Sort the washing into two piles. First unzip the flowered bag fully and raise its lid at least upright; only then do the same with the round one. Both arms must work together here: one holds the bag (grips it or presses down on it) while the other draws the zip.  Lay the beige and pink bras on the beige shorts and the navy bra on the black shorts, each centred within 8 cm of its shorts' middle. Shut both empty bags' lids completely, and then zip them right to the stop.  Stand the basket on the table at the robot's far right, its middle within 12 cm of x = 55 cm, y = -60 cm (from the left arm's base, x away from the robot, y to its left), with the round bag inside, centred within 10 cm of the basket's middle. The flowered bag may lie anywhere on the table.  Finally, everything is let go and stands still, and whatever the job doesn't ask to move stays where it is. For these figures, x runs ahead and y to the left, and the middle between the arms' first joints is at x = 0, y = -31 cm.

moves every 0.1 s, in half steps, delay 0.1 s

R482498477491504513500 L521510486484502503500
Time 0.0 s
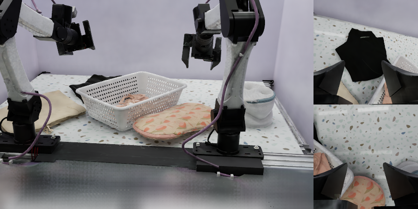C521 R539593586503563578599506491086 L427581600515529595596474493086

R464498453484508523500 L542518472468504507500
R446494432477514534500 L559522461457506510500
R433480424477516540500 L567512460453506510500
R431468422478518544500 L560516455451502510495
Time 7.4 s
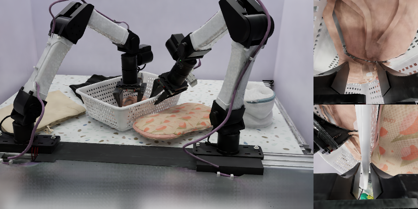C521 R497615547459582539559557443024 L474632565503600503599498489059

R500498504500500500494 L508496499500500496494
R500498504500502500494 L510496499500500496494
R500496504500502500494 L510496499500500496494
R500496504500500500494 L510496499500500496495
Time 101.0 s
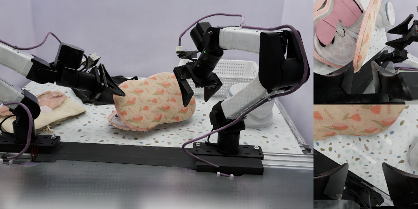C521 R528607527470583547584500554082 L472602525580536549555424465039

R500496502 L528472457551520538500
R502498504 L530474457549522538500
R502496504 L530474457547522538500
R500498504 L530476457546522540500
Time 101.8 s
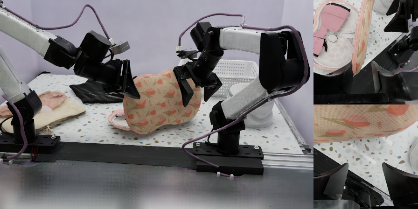C521 R528606526469583547584501554082 L484597513573544553567468434039

L522500450538528541500
L513500461529524534500
R500496502 L509500465522520526500
L505500467514516519500
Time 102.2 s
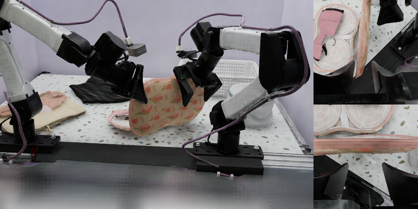C521 R528606526469583547584501554082 L490597508569548554565489425039

L507498467511514513500
L507498467507514511500
L505496467507514509500
L507494467505514510500
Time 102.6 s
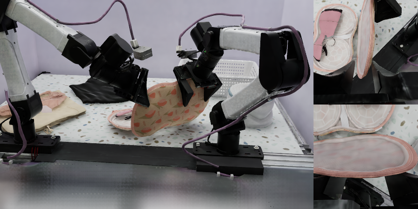C521 R528606527469583547584501554082 L491599506567550555565496424039

L507492465505514508500
L507494467503514508500
L502494472503514508500
L498494476503512506500
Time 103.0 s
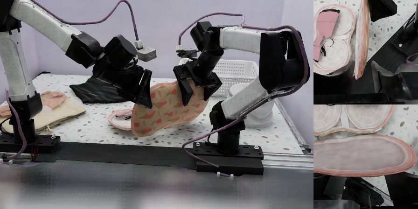C521 R528606527469582547584501554082 L493599504567551555564499423039

L496492476502512504500
L496492476502512504500
L496492476500512504500
L496492476500512504500
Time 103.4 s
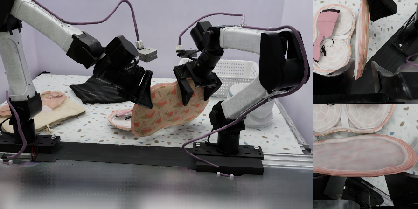C521 R528606527469582547584501554082 L493599504566551555564500423039

L496492480500512504500
L497492486500510502500
L497492492498506500500
L499492494
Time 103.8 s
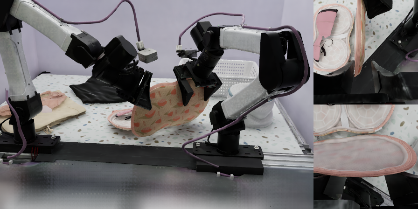C521 R528606527469582547584501554082 L493599502567552553561502421039

L501494494
L502498496
hold
hold
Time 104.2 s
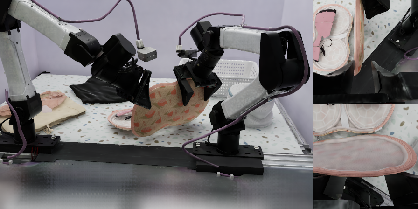C521 R528606527469582547584501554082 L493598501568552552560501420039

hold
hold
L483486487500500500509
L464474473500500500509
L444466477496500504514
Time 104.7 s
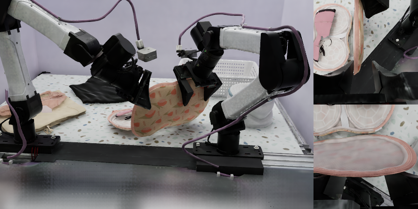C521 R528606527469582547584501554082 L492597500569552550558501419044

L429464494493494509508
L431488542488490519506
L436514570483490532500
L448532571483492534500
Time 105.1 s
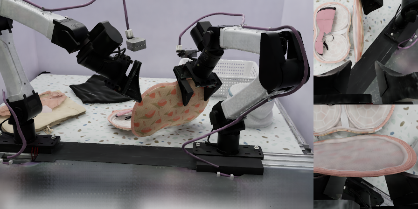C521 R528606527469582547584501554082 L484590498569556546557498418054

L452540572479496538500
L453538562477504538500
L460532552479508534500
L465528559477508534500
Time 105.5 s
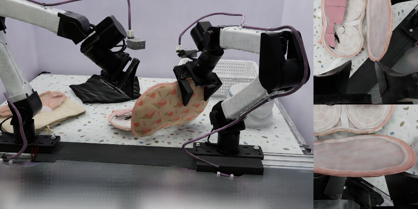C521 R528606527469582547584501554082 L478594511556570544562499422055

L473530559475510534500
L481530554477510532500
L491538561475510534496
L499542560475512534500
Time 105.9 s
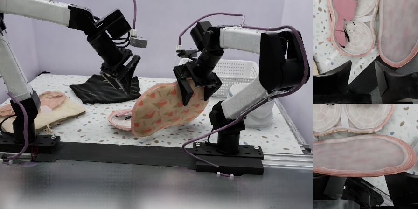C521 R528606527469582547584501554082 L475595521547579538564499423055

L508538566475512534500
L510538573475508532495
L510536571473510532495
L510536565475508530500
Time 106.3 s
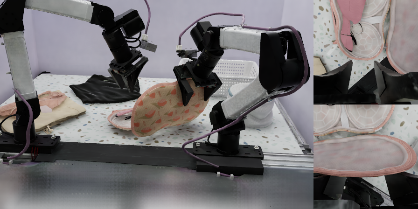C521 R528606527469582547584501554082 L477599533536589529563500422050

L500532544478508526500
L493530531480508524495
L490526525482506522495
L494524529482504520500
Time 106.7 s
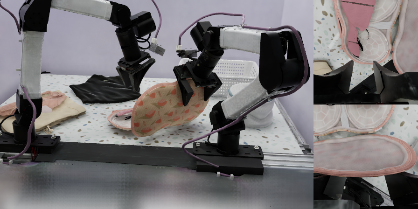C521 R528606527469582547584501554082 L480602543526594521561500421046

L493526531484502519500
L486528521484502519500
L485524513485502517500
L485522511487500515500
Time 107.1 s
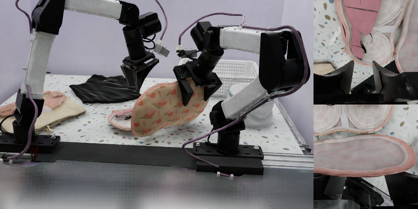C521 R528606527469582547584501554082 L482603549520597515560500420042

L487522511487500513500
L487524513487500513500
L489524513487500513500
L487522507489500511500
